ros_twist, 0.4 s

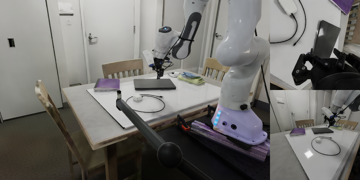R 560 3 136, 42 -18 -89, 87 -20 45, 87. Camera -405 734 494, 80 -47 -37, -50 -86 0

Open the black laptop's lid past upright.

twist: {linear: {x: 0.035, y: -0.029, z: -0.123}, angular: {x: 0.07, y: -0.04, z: -0.19}}
gripper: {position: 0.088}
